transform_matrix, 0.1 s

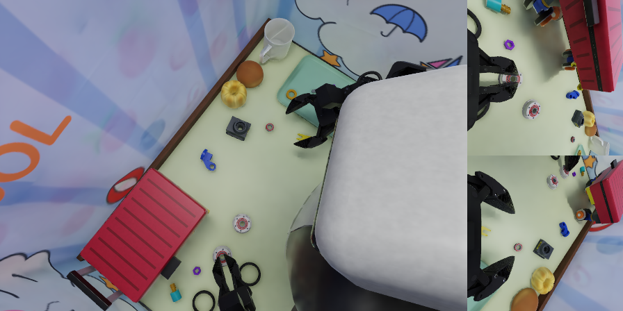R 204 -207 98, 44 48 -76, 73 -68 0, 92. L 148 216 35, 64 -38 -67, -51 -86 0, 14. Camera 200 85 871, 12 -17 -98, -82 -58 0
right matrix: 0.517 0.733 0.443 0.204 0.557 -0.680 0.476 -0.207 0.650 0.001 -0.760 0.098; gripper: 0.092
left matrix: 0.576 -0.511 0.638 0.148 -0.341 -0.860 -0.381 0.216 0.743 0.002 -0.670 0.035; gripper: 0.014

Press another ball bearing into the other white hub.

left matrix: 0.575 -0.513 0.637 0.147 -0.343 -0.859 -0.381 0.216 0.742 0.001 -0.670 0.031; gripper: 0.013
